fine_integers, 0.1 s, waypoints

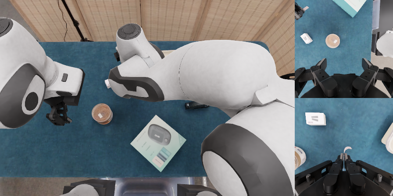R 506 65 109, 0 0 -100, 53 -85 0, 3. L 317 245 301, -6 -1 -100, -100 1 6, 85. Camera 148 -6 849, 36 2 -93, 5 -100 0
50635,6516,10922,-30203,-8644,50,266,31676,24500,30065,21742,-22008,-513,8495

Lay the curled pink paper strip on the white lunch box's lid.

50516,6460,11033,-30242,-8599,21,7,31672,24500,30062,21741,-22007,-514,8494
